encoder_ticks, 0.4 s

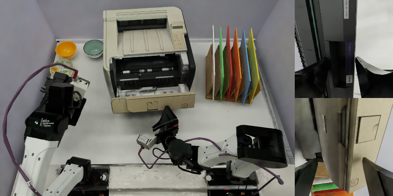R joints 79 89 23 60 57 -85, 211 -30 161, 92 39 -8, 8 1 100, 82. L joints -11 47 66 -68 -19 18, 186 341 247, 66 21 -72, -19 -88 -43, 48. Camera -167 46 958, 50 0 -87, 0 -100 0
2952,3058,2314,2729,2698,1080,82,1922,2577,2794,1272,1827,2248,48

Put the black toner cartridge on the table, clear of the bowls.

2945,3070,2291,2677,2697,1106,82,2013,2814,2615,1540,1840,2075,20
